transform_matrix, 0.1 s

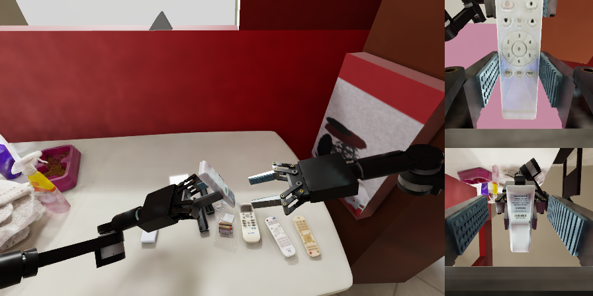R 427 -74 333, 1 95 -32, -100 1 0, 60. L 424 18 350, 0 -87 49, 100 0 0, 40. Base. Camera 108 1 730, 77 0 -64, 0 -100 0
right matrix: -0.006 -1.000 0.006 0.427 -0.321 0.008 0.947 -0.074 -0.947 0.004 -0.321 0.333; gripper: 0.060
left matrix: 0.003 1.000 -0.004 0.424 -0.486 -0.002 -0.874 0.018 -0.874 0.005 0.486 0.350; gripper: 0.040
base: 0.000 0.000 0.000

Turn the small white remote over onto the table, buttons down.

right matrix: -0.002 -1.000 -0.003 0.423 -0.319 -0.002 0.948 -0.040 -0.948 0.003 -0.319 0.329; gripper: 0.062
left matrix: 0.002 1.000 -0.005 0.425 -0.486 -0.003 -0.874 0.019 -0.874 0.004 0.486 0.349; gripper: 0.000
base: 0.000 0.000 -0.001
